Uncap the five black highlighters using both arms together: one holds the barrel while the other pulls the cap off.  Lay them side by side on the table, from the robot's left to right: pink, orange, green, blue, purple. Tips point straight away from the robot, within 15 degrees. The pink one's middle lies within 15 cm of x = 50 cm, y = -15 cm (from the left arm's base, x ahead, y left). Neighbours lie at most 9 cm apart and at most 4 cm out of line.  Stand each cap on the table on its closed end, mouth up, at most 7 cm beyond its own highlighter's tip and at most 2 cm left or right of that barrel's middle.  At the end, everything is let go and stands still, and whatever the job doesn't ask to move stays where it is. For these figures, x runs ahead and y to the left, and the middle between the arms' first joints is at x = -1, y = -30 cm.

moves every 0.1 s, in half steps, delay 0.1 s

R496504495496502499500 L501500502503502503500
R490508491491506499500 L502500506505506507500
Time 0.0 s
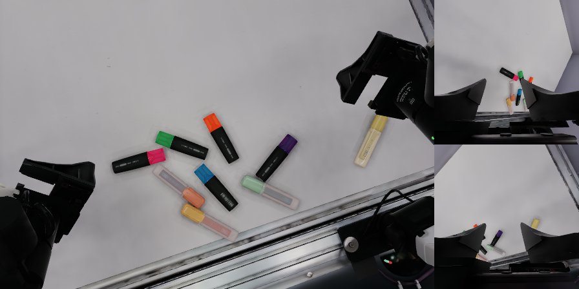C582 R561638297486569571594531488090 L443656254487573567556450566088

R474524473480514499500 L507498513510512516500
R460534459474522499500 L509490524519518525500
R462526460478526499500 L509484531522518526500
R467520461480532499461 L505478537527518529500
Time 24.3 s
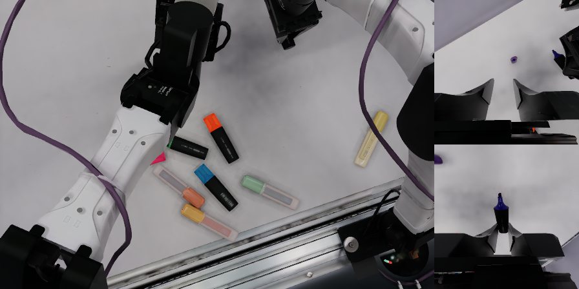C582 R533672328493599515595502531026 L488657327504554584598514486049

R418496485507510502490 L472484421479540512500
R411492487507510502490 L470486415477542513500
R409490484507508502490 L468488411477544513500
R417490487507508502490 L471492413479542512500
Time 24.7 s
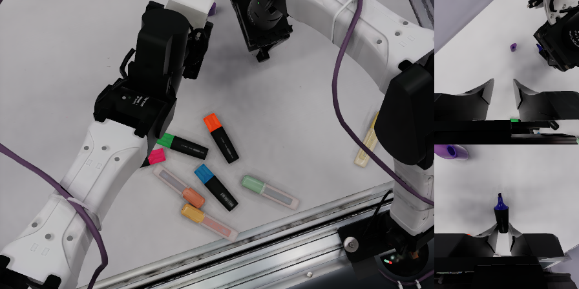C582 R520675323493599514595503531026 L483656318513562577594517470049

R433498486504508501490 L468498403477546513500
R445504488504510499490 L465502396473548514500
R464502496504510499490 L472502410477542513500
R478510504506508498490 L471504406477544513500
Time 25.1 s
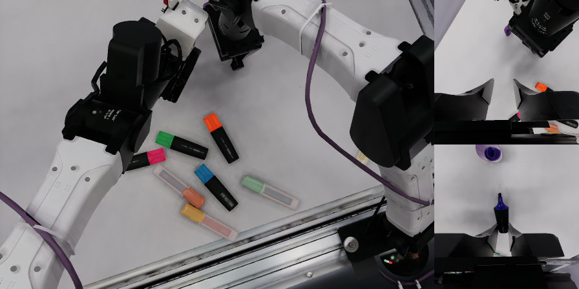C582 R509677319492599514595503531026 L478656308521570568586519453049

R490516508506508498490 L471510400474546511500
R494512513506506500490 L475514407476540511500
R495514515506506500490 L471514400474542509500
R498514511506504500490 L469516396474546509500
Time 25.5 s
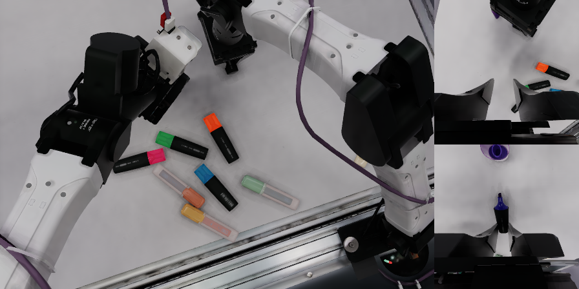C582 R507680319492599514596503529026 L474658298526578557577520439049

R499512509506504498490 L474516403476542509500
R501508508506504498490 L472518397474542509500
R499502509506504498490 L472522393474544509500
R499500509506504498490 L477520400475540507500
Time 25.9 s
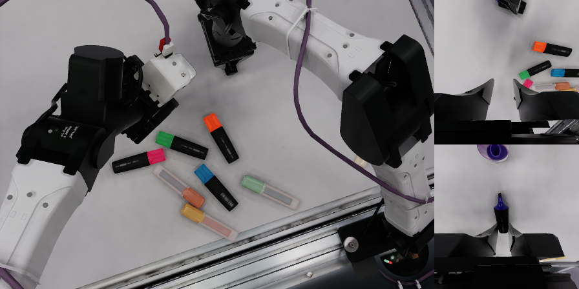C582 R507681319492599515596503529026 L469661288529585544563518424049

R499498509 L472526393472542506500
R499498509 L474526399472540506500
R498498507 L476528398474540505500
R498496505 L481528405473538503500
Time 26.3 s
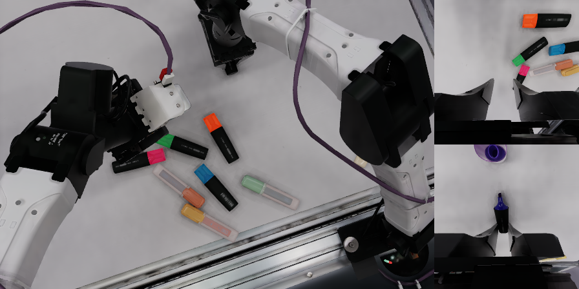C582 R507682319494599516596502528026 L464665278529591531549513414049

R498496505 L487524416477534502500
R498496505 L491518427478530499500
R497496503 L493516432480526499500
R497496503 L494514436480522497500
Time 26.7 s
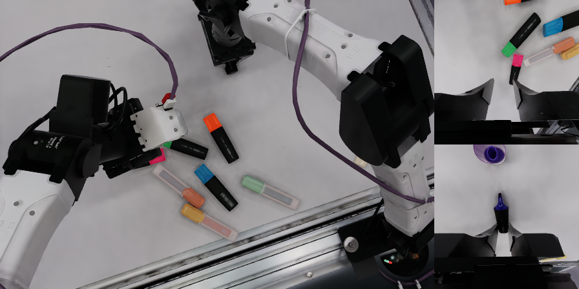C582 R507682319494598516596501527026 L461668273528593522539510408049

R497496503 L496514442482518496500
R497496503 L499516445482514496500
R497496503 L500520447481514494500
R497496503 L500522447481512494500
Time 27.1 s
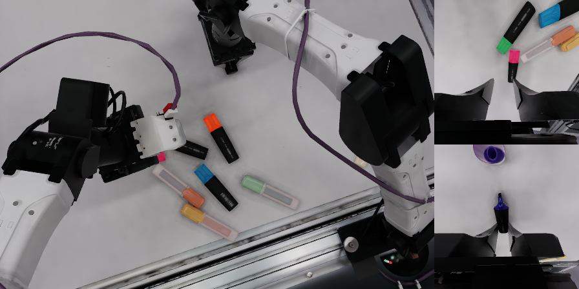C582 R507682320494598517596501527026 L460669271528594519533509406049

R497496503 L500522447481512494500
L501520449481508494500
L502518453483506493500
L503516454483506493500
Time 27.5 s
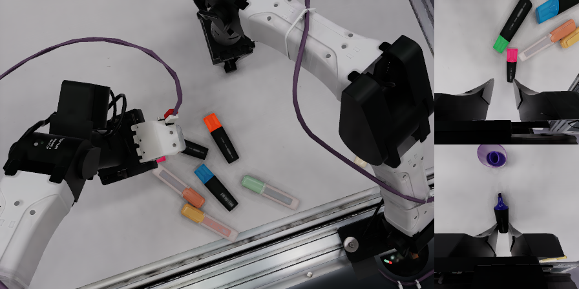C582 R506681320494598517596501527026 L460671270527595517529509405049

L503514454483504493500
L504512458483504493500
L504512458483504493500
L503510461485504493500
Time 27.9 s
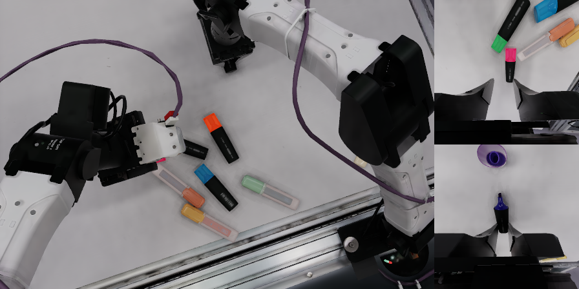C582 R506681320494598517596501527026 L460671268528595515529507404049

L502508470487504494500
L502504482494502496500
L504498494
L504498501
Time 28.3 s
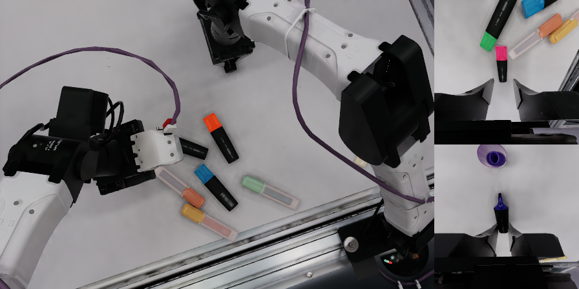C582 R506681320494598517596501527026 L460673264530595509528500404049

L501496504
L501496504
L499496504
L499496504
L500496506
L500496506
L499496504
L499496504
L499496504
L499496504
L499498504
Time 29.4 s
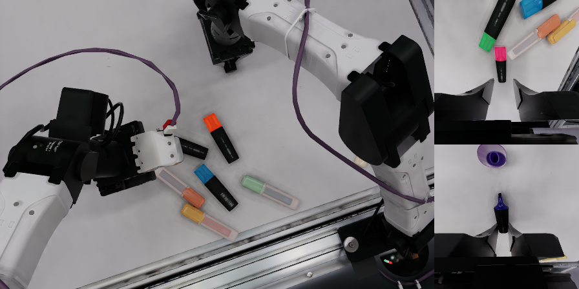C582 R506681320494598517596501527026 L460673264531595509527500404049

hold
hold
hold
hold
R501500497500500500526 L498508501498500501507
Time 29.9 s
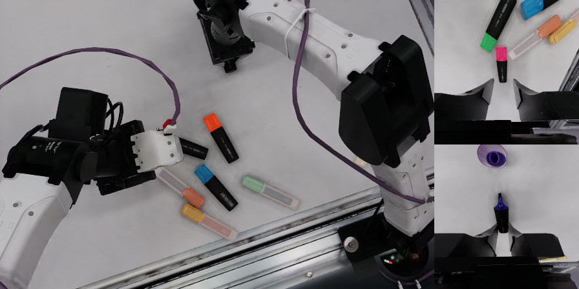C582 R506681320494598517596501527026 L460673264531595509527501404049

R501500497500500500526 L496518501498500501507
R501500497500500500523 L495538504498500501506
L493560505
R501490497 L492568503
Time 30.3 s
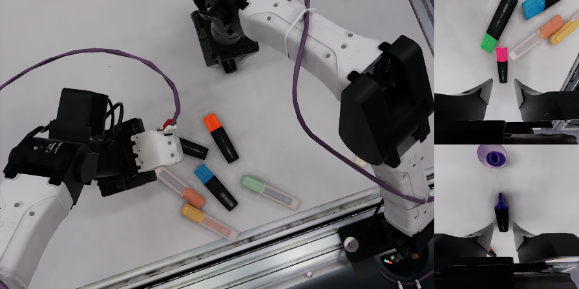C582 R506681320494598517596501527051 L460674264531594510527501404056

R501480497 L491568505
R501450497 L494550506
R501420497 L494534508
R498418501 L496524506
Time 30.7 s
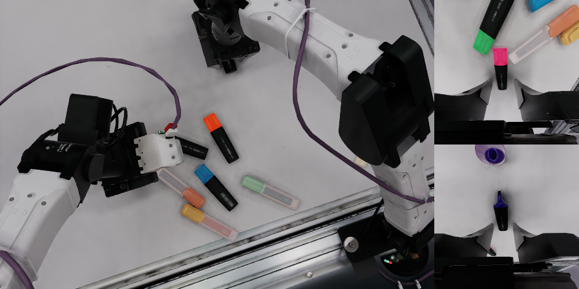C582 R507680320495599516596501527051 L459681264531595509527501404056

R497420499508492504500 L496520501498500501493
R504426492511486502500 L495520498496498501493
R499434492520476503500 L496520495494498502494
R490432495532466508500 L496518495
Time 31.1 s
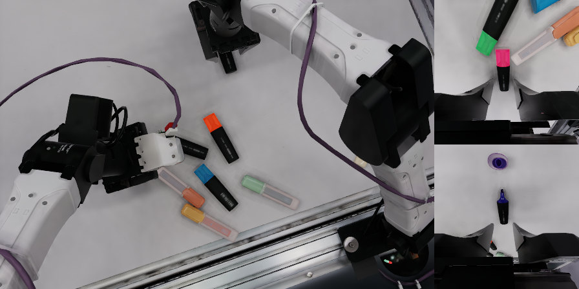C582 R506672320493598518595501531051 L460682265531594511527502404050

R485438499544460510500 L496516495
R477446513551456512500 L497512497
R472452523554456515500 L495506498498500501460
R467454533557456516500 L497506497498500501460
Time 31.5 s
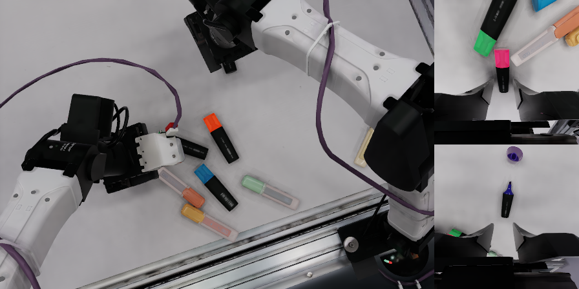C582 R505668316487596526589499547051 L460683265531595510528501404045

R467452533559456517500 L496506501498500501469
R465448534559456517500 L495506504501500502484
R461442533560456519500 L495506504501500502484
R459438534561456521500 L497506503501500502484
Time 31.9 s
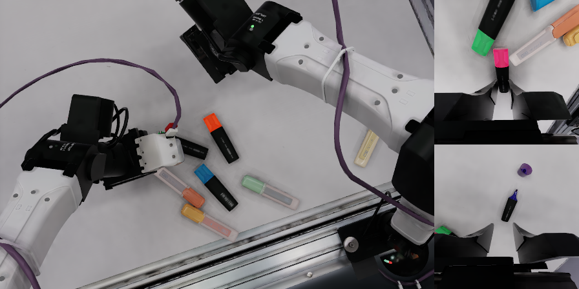C582 R504668316476589539577493564051 L460683264531595509528500404026

R459438534561458521500 L497494503
R459438529561456521500 L495484504
R459436527558458520507 L495454504
R457434524556458520507 L492424503
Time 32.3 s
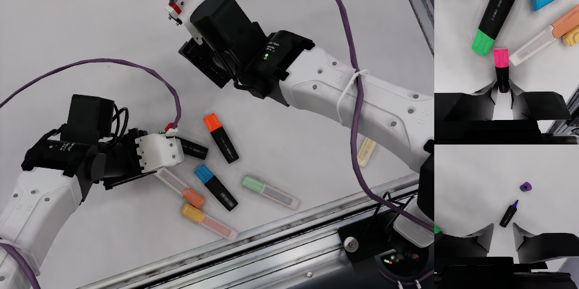C582 R502667317464579549563482575051 L460683264531595509528500404026

R459434523548466521506 L493414505
R458434519549464523500 L490398508499494492490
R457432515550460522500 L485388505496486482490
R457432511553456524500 L483396506490478472490
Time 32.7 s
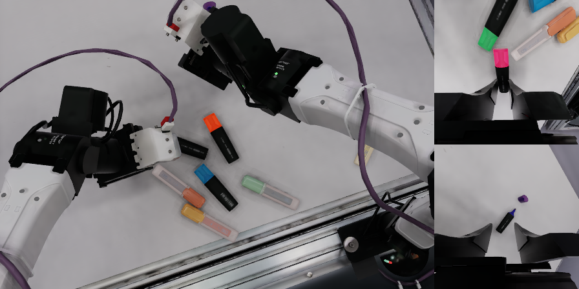C582 R499666318453569555551471581058 L458676265531595507530497405026

R457430511555454523500 L491406505484472461490
R455424512556452525500 L508424504480470456490
R457422511558452526500 L522438503474468452490
R457420509558450526500 L531450504470468451490
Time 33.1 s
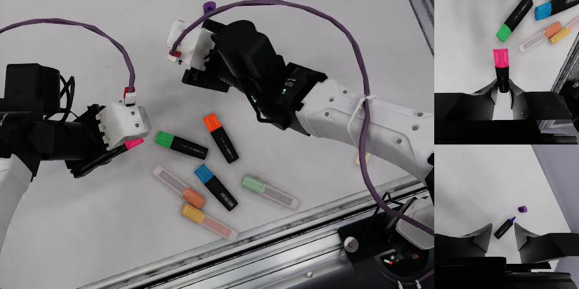C582 R496665317439558554535459584058 L452666269541591509543490410026

R461418510559452528500 L534450507469466449490
R464416511559452528500 L534444513473464448490
R465418508560452525500 L535440515473464448490
R468426505559452523500 L538440518475464447490
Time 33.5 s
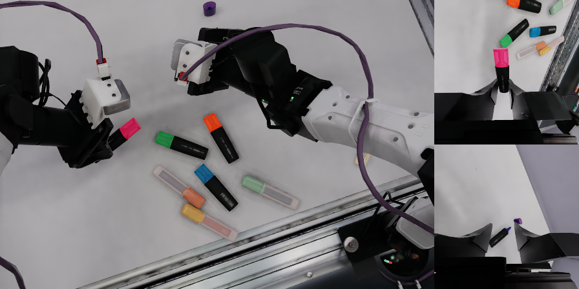C582 R492662317424544548520445581058 L454664271556583506553469421026

R468436501557450522500 L540438522475464447490
R471450497554450521500 L542440523475462447490
R473462495553450517500 L541438526475462447490
R475464490553450517500 L542436529475462447490
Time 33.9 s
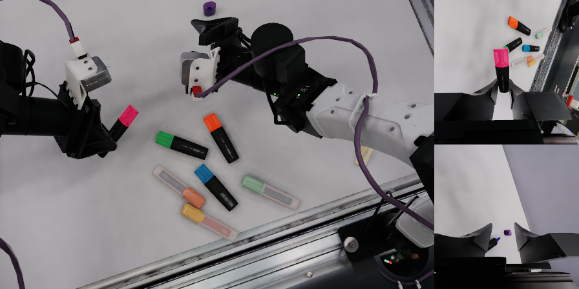C582 R488656318411527537506428569058 L457661274571570508558447438026

R476460487555450517500 L543436536477462447490
R476458485555450517500 L543436542479462446490
R478456487555452517500 L542438547481460447490
R476454487555450518500 L541440549483460447490
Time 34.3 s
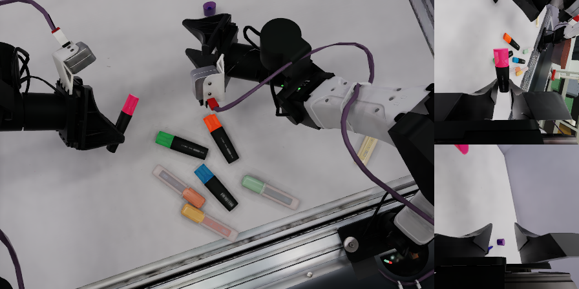C582 R486657317404519521495417555058 L461657278581556515557430457026

R475448490556450520500 L541446545481462445490
R476444494556452520500 L541444543481462447490
R480448490554452519500 L540434547484464448490
R485456488547460517500 L542426551488464449490
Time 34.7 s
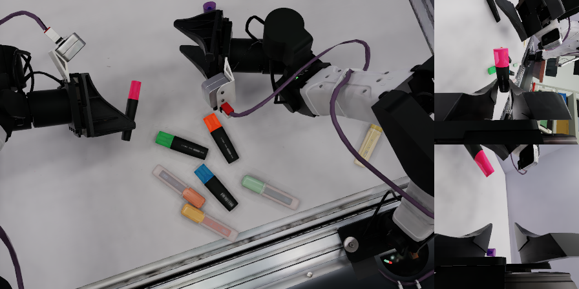C582 R484655317401512505491408539058 L465659282586545523549416478026

R490464489539466514500 L543414555493466450490
R494474489529476511500 L544410557497466450490
R497476492520484508500 L551408558500468451490
R499480498515492507500 L557408558500470453490
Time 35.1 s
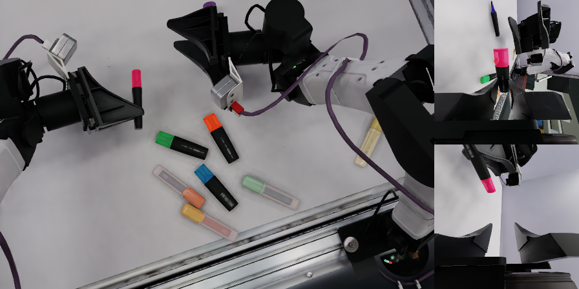C582 R482652316401508492491403524058 L469659287587532538534406501026

R500484500510496505500 L559408558500470453490
R501484504508498506500 L545416550505476466490
R501486504508498506500 L540430545504476469490
R501486504506498504500 L533448539501478474490
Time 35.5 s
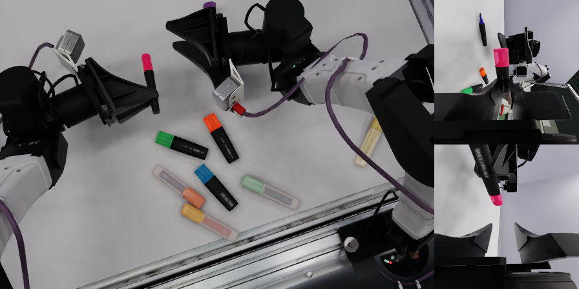C582 R482651315401507489491403521058 L477652294585517550514402510026

R502488506506498504500 L533460533499478475490
R501492504 L533468527499482479490
R501498502 L530468523502486482490
L524466521505488485490
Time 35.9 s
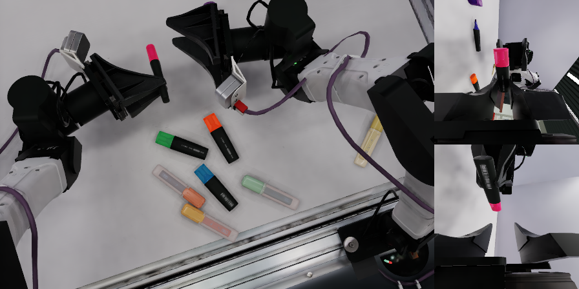C582 R482649316401505489493402518058 L480651298581512557503401517026

R499504498 L524468519506488487490
L527474516504490488490
L523474511505492490490
L522476509506496494490
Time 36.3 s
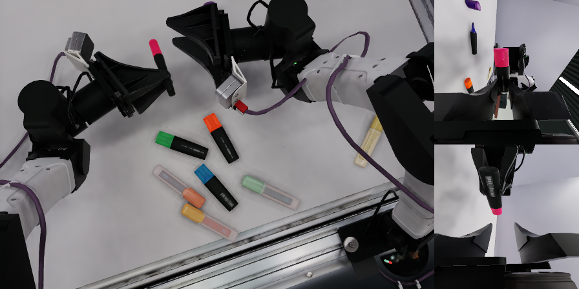C582 R482649316401505489493402518058 L482650300579510561498402519026

L517476507509496495490
L515476505509498497490
L516476503510500499490
L515476501510500499490
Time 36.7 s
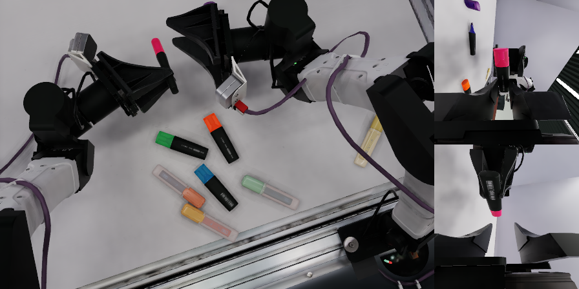C582 R482649316401505489493402518058 L483650301578509562495402520026

L515476499510502499490
L515476499510502499490
L513478500508502499490
L509482501506500500490
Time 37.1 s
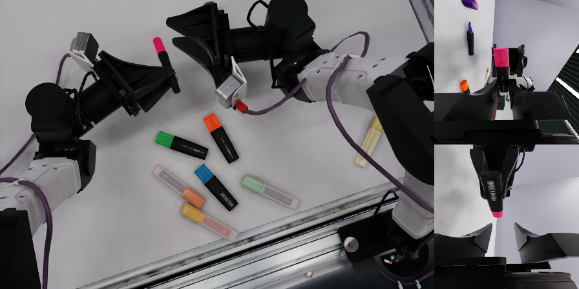C582 R482649316401505489493402518058 L484650301578507562495402518026

L503486501
L499488503
L498490501
L498490501
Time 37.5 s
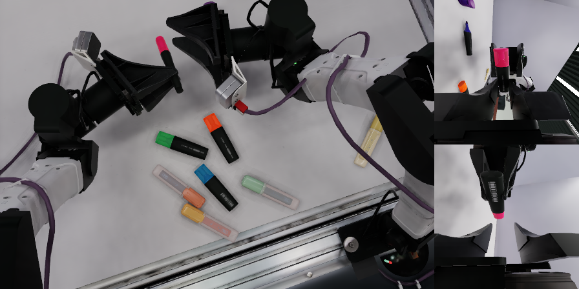C582 R482649316401505489493402518058 L485649301578507562495402517026

L498490501
L498490501
L498490501
L498492501
L498492501
L500494500
hold
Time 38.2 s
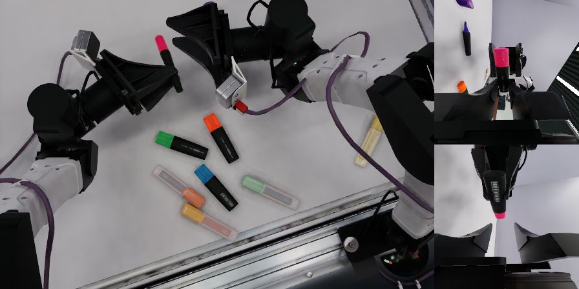C582 R482649316401505489493402518058 L485648301578506562495401516026

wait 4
R495502493
R489504487
R475504477
R461502469500498500500
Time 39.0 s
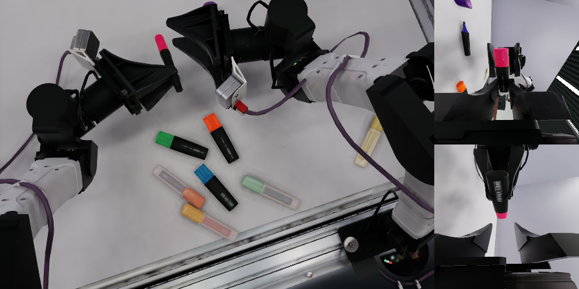C582 R482650316401505489493402518058 L485647301578506562495401516026

R463500473
R471500485
R485500501500502500485
R492500507500504500485
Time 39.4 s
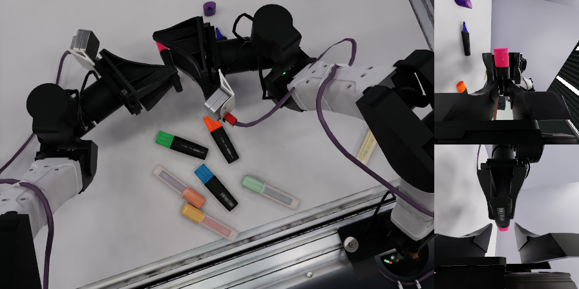C582 R477650310401506486492402518056 L485647301578506562495401516026

R494500508498502501488
R495500510
R497500510
R494500508
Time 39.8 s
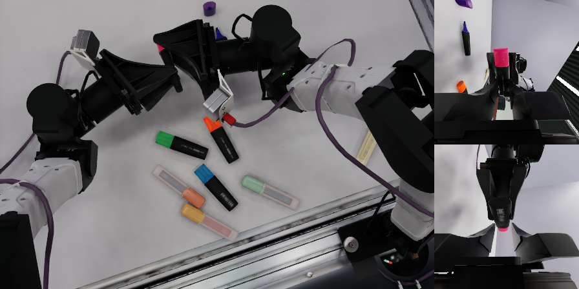C582 R476650310401506486492402518043 L485648301578506562495401516026

R494496506
R496492506501502502467
R498490505503502503467
R499494504503502501476
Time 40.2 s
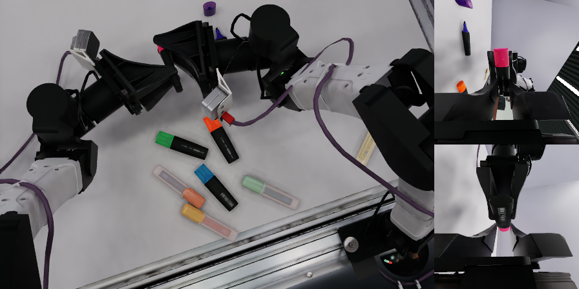C582 R476651311401506487492402519030 L485648301578506562495402517026

R501496502503500501485
R501496502503502501485
R498496501503500501485
R498498505 L501498496
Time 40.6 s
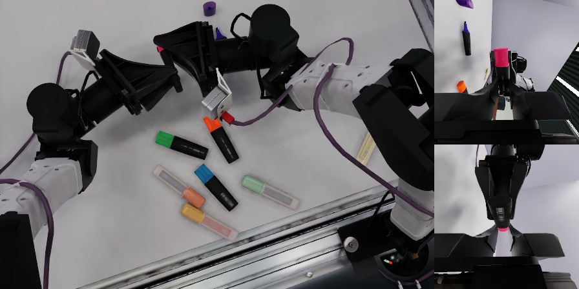C582 R476650311401506487492402519027 L485648301578506562495402517026

R496498512 L502498493
R490500527 L506496481
R484504540 L512494468
R482506551 L517492453
R485510565500506500490 L529490439502510499490
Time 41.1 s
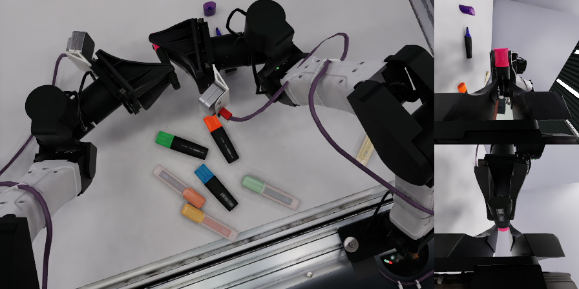C582 R473650312402504482492402518027 L483648302573507567494401516026

R488514581499514498490 L540490426501518497490
R494518596499522496490 L551488416501524497490
R508520605499528496490 L551488410501532497490
R521520613498536494490 L553488405501540497490
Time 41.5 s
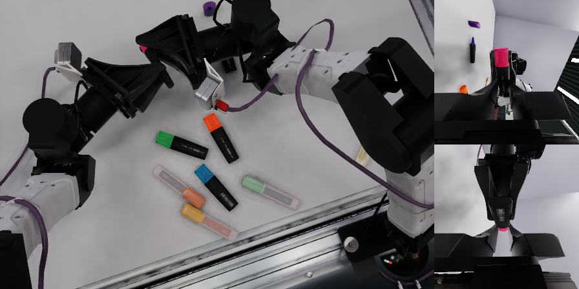C582 R468650310405502468492402516027 L479648302562509578494401516026

R530524619488550496490 L542492402498548507490
R532528626478562497490 L525498404493550517490
R520534629465574498490 L503506408485552531490
R509536609456572501490 L467520431483540542490
